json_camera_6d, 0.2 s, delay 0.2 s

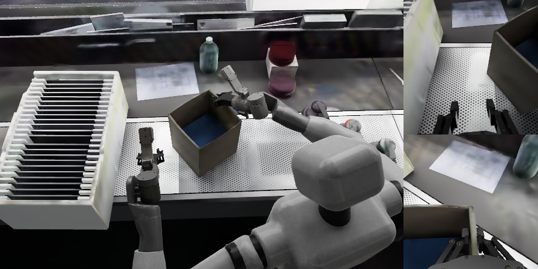R 56 -150 1430, -54 -21 81, 77 -51 38, 12. L -173 61 1216, -10 -34 93, 99 -11 7, 40. Camera 1333, 0 -55 -84
{"right": {"position": [0.056, -0.150, 1.430], "rotation": [-0.338, -0.833, -0.438, 0.768, -0.513, 0.384], "gripper": 0.012}, "left": {"position": [-0.173, 0.061, 1.216], "rotation": [-0.077, -0.933, -0.351, 0.992, -0.107, 0.068], "gripper": 0.040}}

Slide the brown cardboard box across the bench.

{"right": {"position": [0.068, -0.153, 1.418], "rotation": [-0.350, -0.830, -0.435, 0.787, -0.512, 0.343], "gripper": 0.000}, "left": {"position": [-0.173, 0.061, 1.216], "rotation": [-0.077, -0.933, -0.352, 0.992, -0.108, 0.069], "gripper": 0.040}}
